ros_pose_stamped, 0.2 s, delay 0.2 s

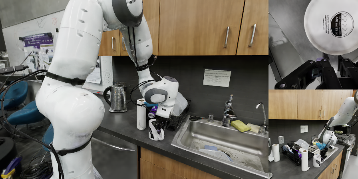R 504 48 68, 9 23 -97, 94 -34 1, 17. Camera -100 -397 516, 65 72 -25, 74 -67 -1
pose: {position: {x: 0.5036, y: 0.0479, z: 0.0683}, orientation: {x: -0.812, y: -0.571, z: -0.102, w: 0.068}}
gripper: {position: 0.0169}

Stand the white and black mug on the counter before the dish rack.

pose: {position: {x: 0.5073, y: 0.0488, z: 0.0656}, orientation: {x: -0.810, y: -0.573, z: -0.103, w: 0.072}}
gripper: {position: 0.0004}
